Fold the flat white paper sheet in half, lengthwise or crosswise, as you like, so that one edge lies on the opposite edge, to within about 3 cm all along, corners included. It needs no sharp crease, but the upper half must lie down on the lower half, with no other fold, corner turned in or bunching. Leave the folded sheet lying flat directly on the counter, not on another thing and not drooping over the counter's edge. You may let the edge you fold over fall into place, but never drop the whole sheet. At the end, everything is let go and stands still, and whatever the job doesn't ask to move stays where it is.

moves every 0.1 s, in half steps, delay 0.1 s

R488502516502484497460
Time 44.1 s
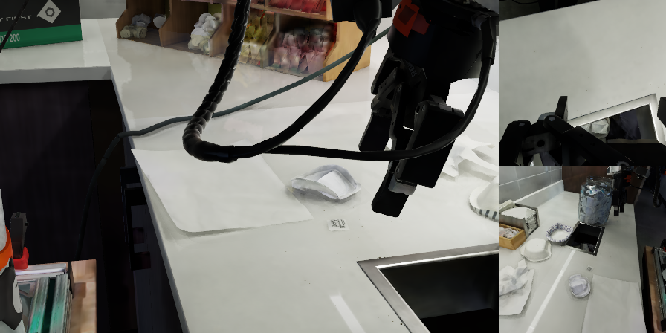C523 R524563379473595516502484599088e432452375

R477506531503466495460
R461510554503454490460
R448510569504448489460
R452508558503458488467
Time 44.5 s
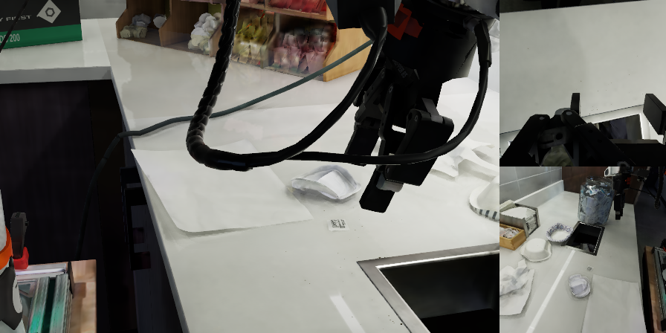C523 R522565384471595514489482598061e431452375

R449506556503460488477
R448508558502458485486
R452508551503462488500
R448510558504460486500
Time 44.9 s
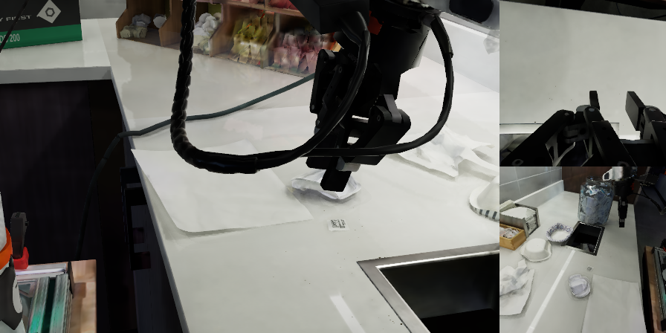C523 R515566394472595510469481593033e426452374

R446510561504456486500
R452510555504460486500
R450512561504460486500
R448512565505458487500
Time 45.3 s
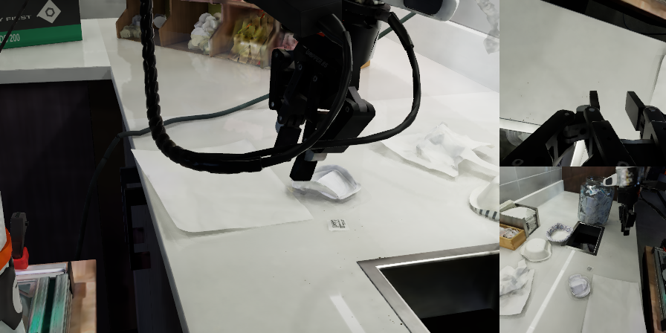C523 R508568404474596505451482585033e420453373

R452512558505462487500
R451512564507460488500
R448514569510458487500
R454512563509462489500
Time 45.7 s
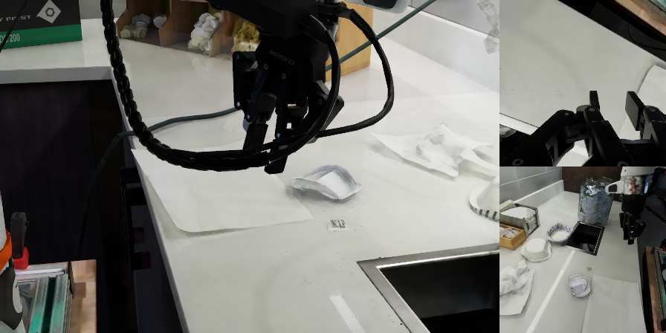C523 R501570413477597501434484574033e416454371

R450514566509462489500
R448514569509460489500
R454514563509462489500
R452516567509460489500
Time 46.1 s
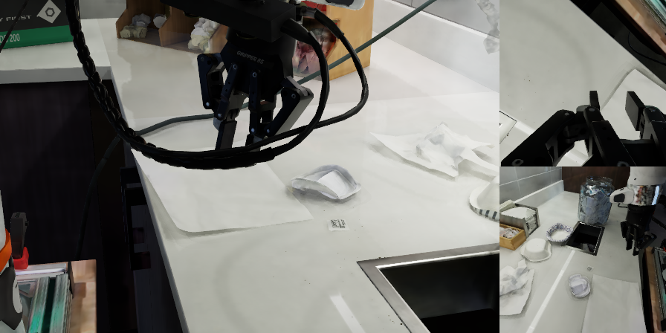C523 R494573423480598499421485559033e415454369

R451518568509458489500
R455516562510462492500
R453518565510462492500
R453522568510458492500
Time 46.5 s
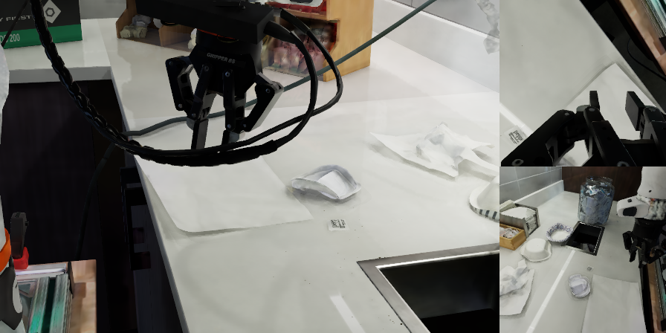C523 R487576433485599497410487543033e415454368

R457522561507462492500
R455528564507460492500
R454532570507458492500
R460530565507462495500
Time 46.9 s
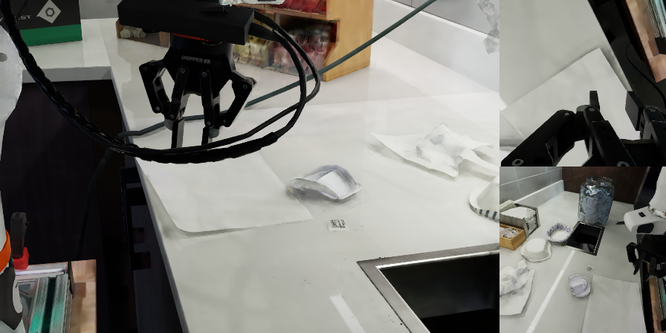C523 R481579442490599497403491524033e417454368

R456536567507462495500
R456540567507460495500
R461538563505462496500
R463540555505464496500
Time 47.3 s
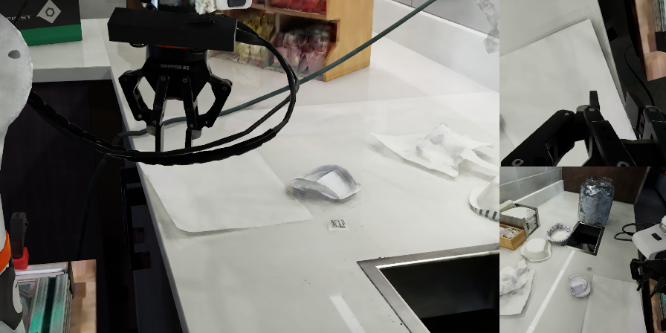C523 R475583451494600497400494505033e421453371

R471538550505466496500
R478534545505468496500
R482530538504472498500
R490522529504478498500
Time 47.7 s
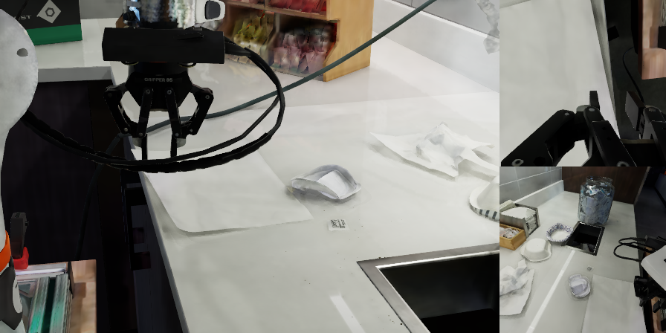C523 R469589457496600498401496490033e425452377

R495518525502478497500
R497516521502478497500
R498514520503476495500
R498516520503476495500
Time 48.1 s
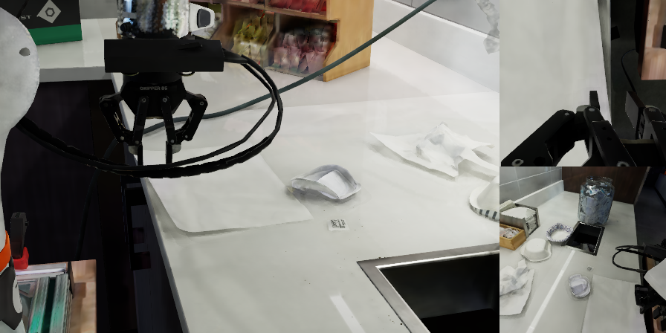C523 R468592460497600499402497481033e427452380

R499516518503476495500
R497516517503476495500
R499512513502482497500
R501506510502488497500
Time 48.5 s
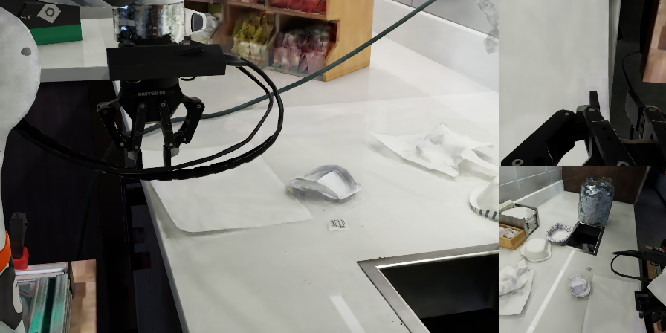C523 R467594462499600499404499472033e429452382

R502502508501492498500
R503500506501492498500
R503498506501494498500
R503498506501494498500
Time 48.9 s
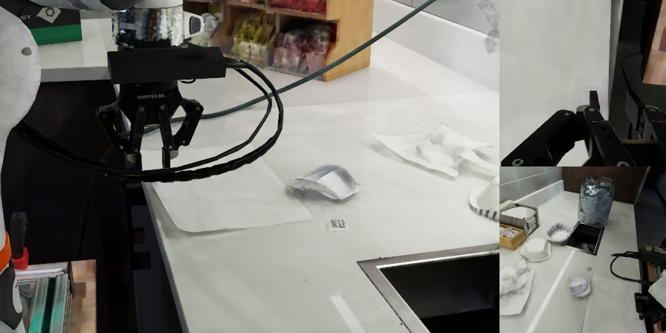C523 R467595462499600499405499470033e430452383

R503498506
R501500505
R500500504
hold
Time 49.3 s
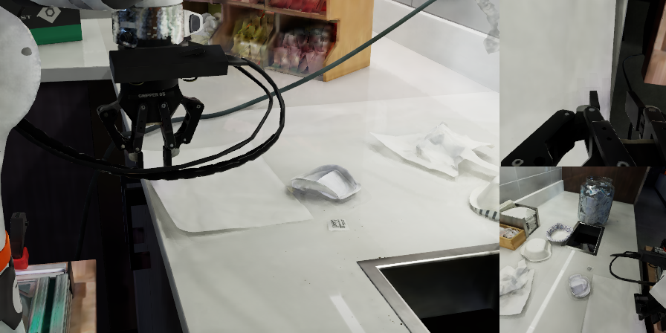C523 R467595462500600499405500468033e430452383

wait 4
R502508501
R502516501
R502522501
R503524499500504500500
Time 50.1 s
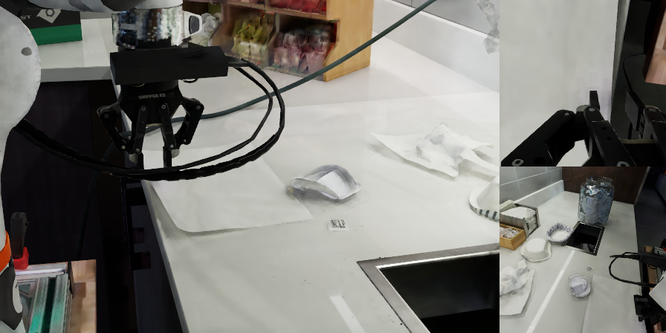C523 R467595463500600500406500467033e431452385

R503524499
R504518498
R505516496
R505514496500506500500
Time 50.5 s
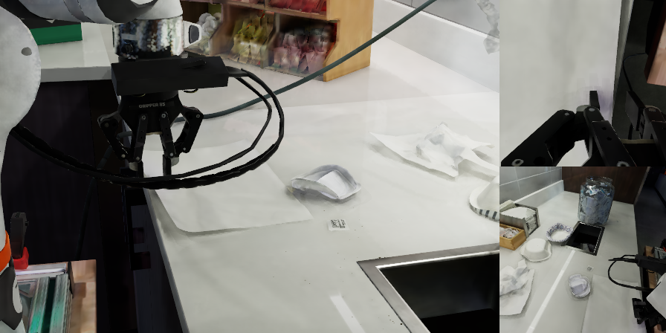C523 R467598464499600500406499466033e433452387

R506512494498506499500
R506508494498506499500
R507506495499506497500
R507502495501508498500
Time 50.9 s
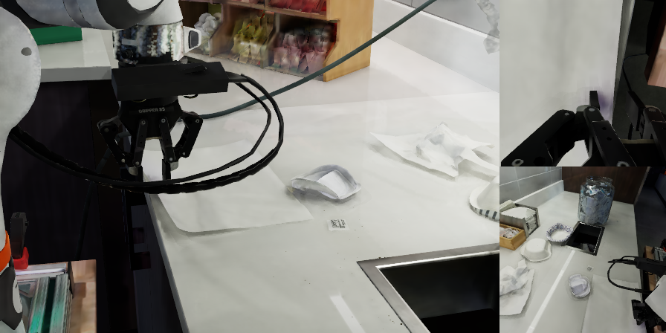C523 R466600464499600500406499466033e434452389

R507502495501508498467
R506502494498508499467
R504502493498506499470
R501502494498504499480
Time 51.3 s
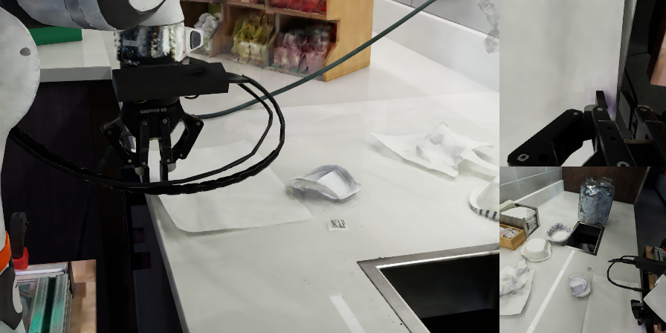C523 R467600464500600500405500468015e434452389

R500500496500502500490
R500500496500500500492
R499500497500500500492
R499500497500500500492
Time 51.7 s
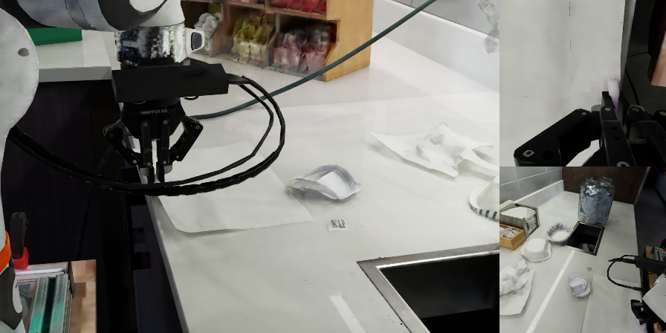C523 R467600463500600500405500469008e434452389

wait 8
R497482498495500516492
R492466498491500532492
R492448498485498545492
R491434507485496554492
R495430513486496556492
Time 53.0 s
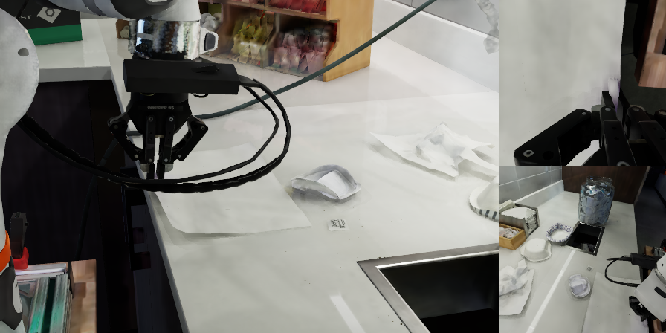C523 R467597461488599494405487472008e435452389

R497430517486496559492
R507440520485496561492
R515450522484496563492
R528460528485496565492
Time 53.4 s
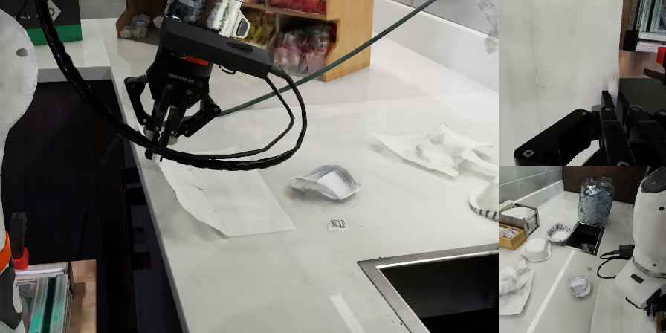C523 R467587461464592487411462474008e440453390

R539468532485496565492
R556478540485496565492
R569484545485498565492
R578494548487498562492
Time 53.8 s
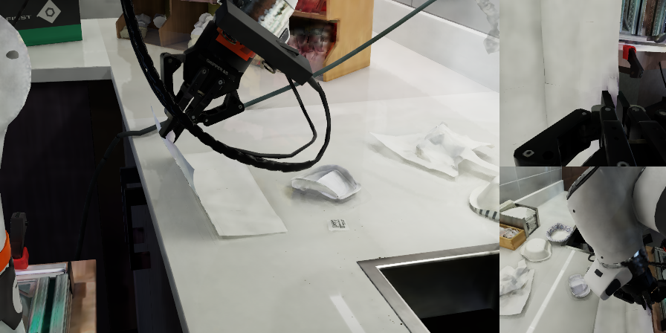C523 R473581462441578479425438478008e453457400

R584504551487498557492
R585514550494498543492
R580520549496498530492
R574524543501496519492
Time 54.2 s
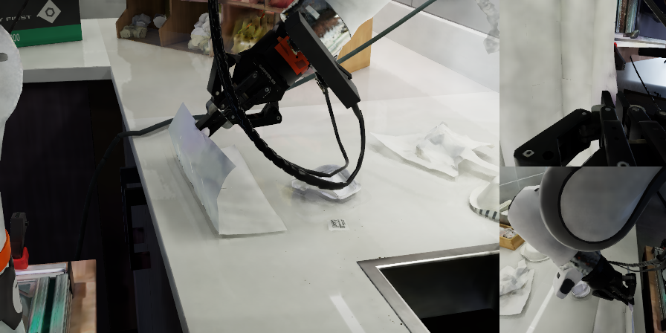C523 R485581466426563475439422484008e469468412

R564522537501496514492
R549518527503494511492
R540520519501494510492
R533522510499494509492
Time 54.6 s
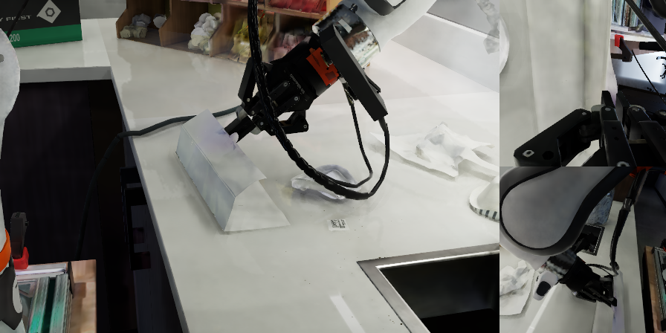C523 R492584471424560476442420484008e477475417

R528522507499494509492
R524520502499494509492
R521520500500494507492
R519520499500494507492
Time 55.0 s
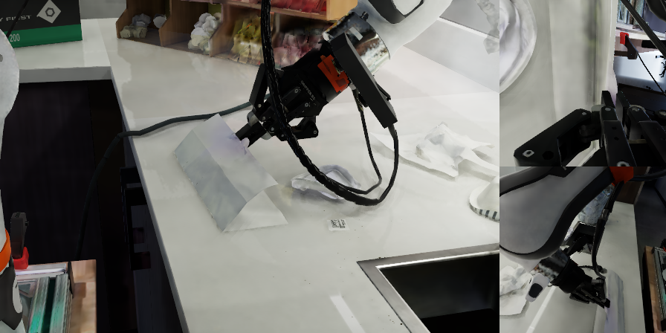C523 R496587473423559477443420484008e481480419

R517520498500492507492
R517520498500492507492
R515518497500492507492
R511512497500494507492
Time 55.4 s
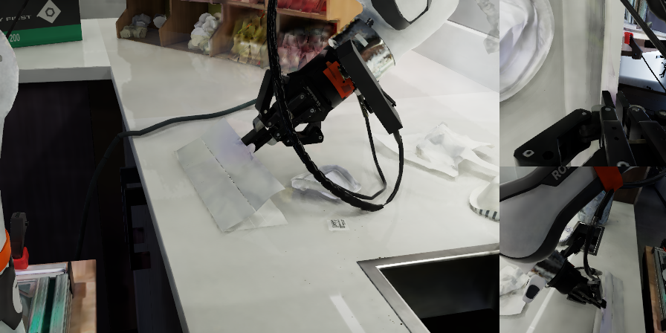C523 R498589474423559477443420484008e482482420

R507508495499494506492
R506504494499494506492
R504504493499494506492
R504504493499494506492
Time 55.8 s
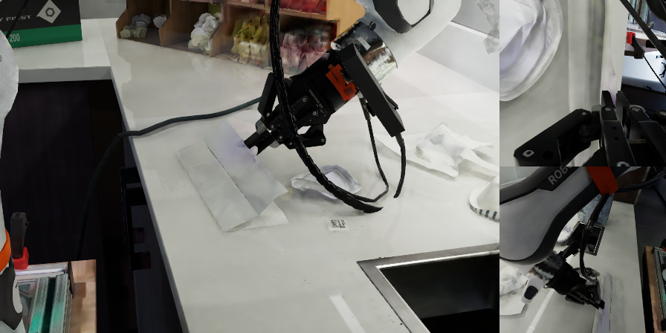C523 R499590474423559477443419484008e483483420

R503506495499494506492
R502506497500496504492
R500504500
hold
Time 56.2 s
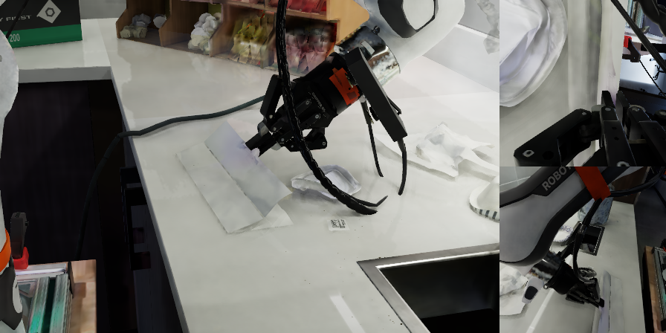C523 R500590473422557475446418483008e484485421

hold
hold
hold
hold
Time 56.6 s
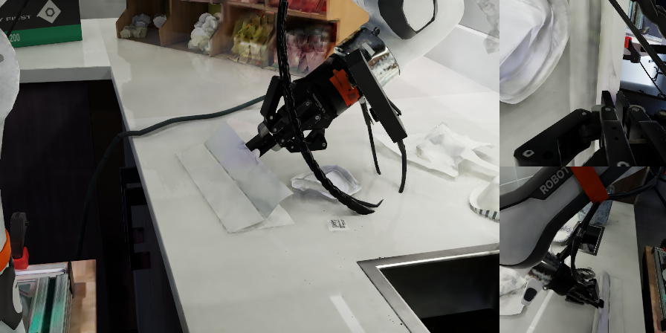C523 R500590474422557474446418482008e484486422

hold
hold
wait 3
R503498499500500500523
R506498501500500500523
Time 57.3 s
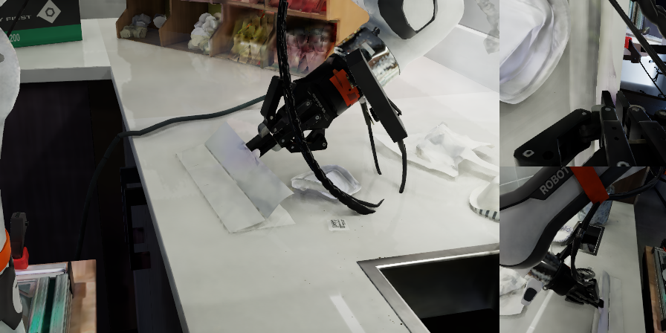C523 R500590474422557474446418483009e484486422

R516496505500500500522
R524496507500500500513
R541486513505500487508
R556478519509500473500
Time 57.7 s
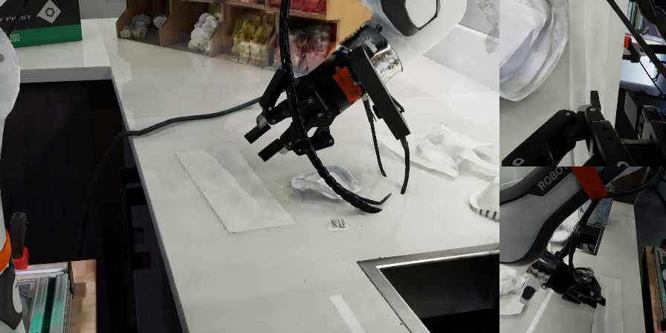C523 R501589474422557474445418482031e484485422

R560452521513500461521
R557426522517500452517
R542398515518500446540
R524384507517502443540
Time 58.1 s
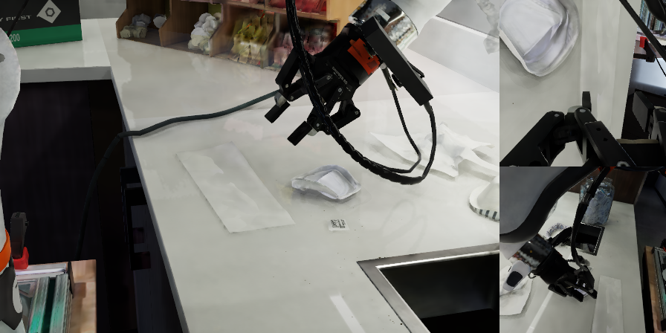C523 R510582477433571478433429477051e480480419

R505394499516504445533
R494408494515506446524
R490448489509506461515
R488482488504506477506
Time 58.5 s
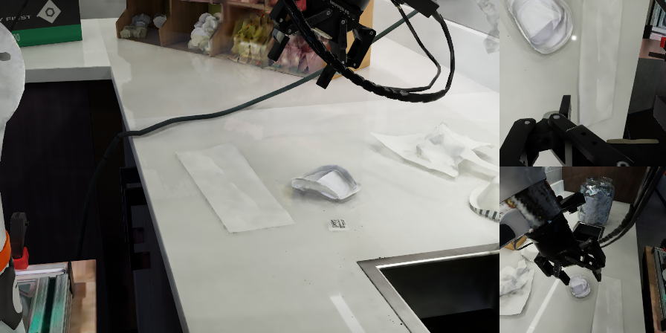C523 R514565479453587484419450470085e468466410

R493508491501506487500
R500522496500508493500
R504522500500508493500
R504516505501506494500
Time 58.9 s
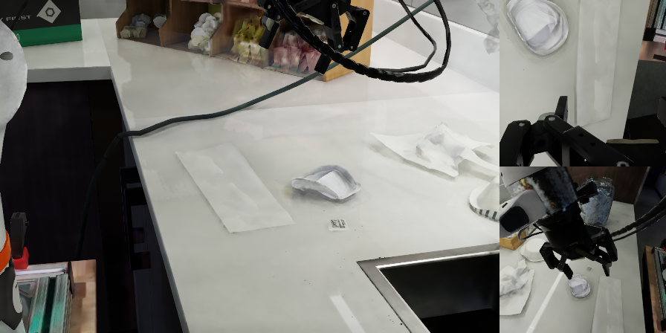C523 R512562477458590486416455470088e462462406

R504510505500504496500
R502502504
hold
R498496503
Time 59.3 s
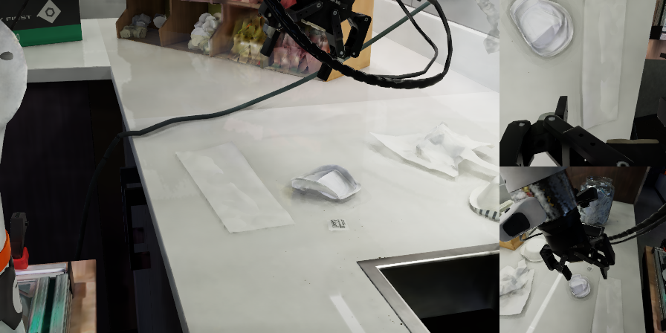C523 R513564477459590487414457471088e462462406

R499496502
hold
hold
hold
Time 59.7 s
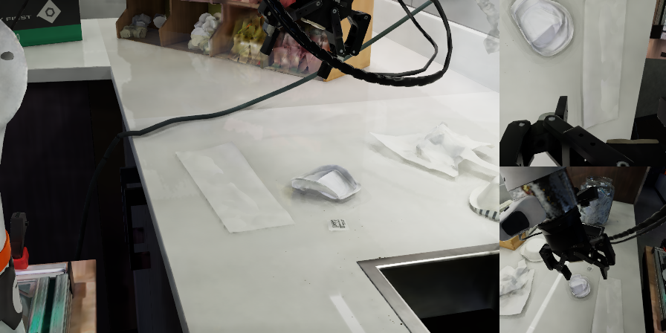C523 R513564478460591487414458472088e462462406

hold
hold
hold
hold
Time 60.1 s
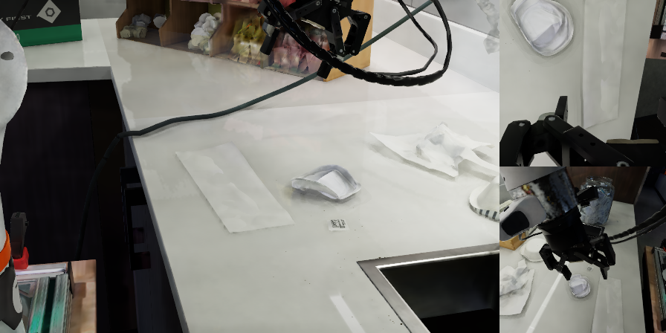C523 R513564478460591487414458471088e462461406

hold
hold
hold
hold
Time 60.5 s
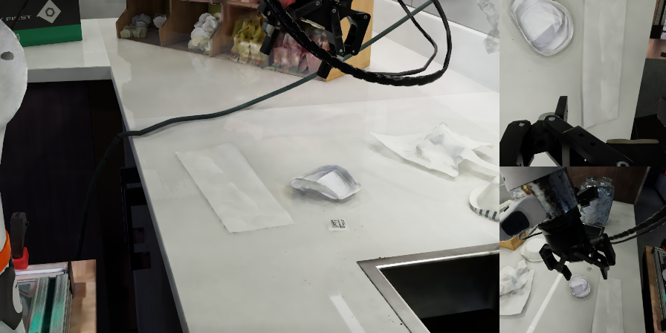C523 R513564478460591487414458471088e462461406

hold
hold
hold
hold
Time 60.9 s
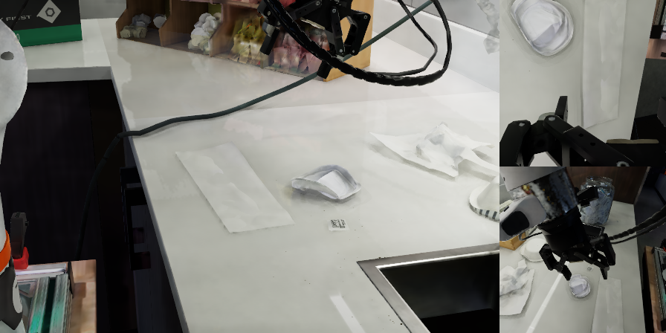C523 R513564478460591487414458471088e462461406

done
